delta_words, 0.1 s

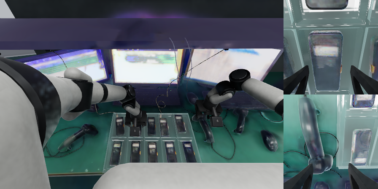R 303 571 402, 0 100 0, -100 0 1, 52. L -27 661 409, -1 100 1, -100 -1 3, 62. Base. Camera 695, 0 72 70, 100 0 0

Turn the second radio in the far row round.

R right 0 tipaway 0 close 1 L left 2 down 4 away 2 tipaway 0 open 1 B500500500
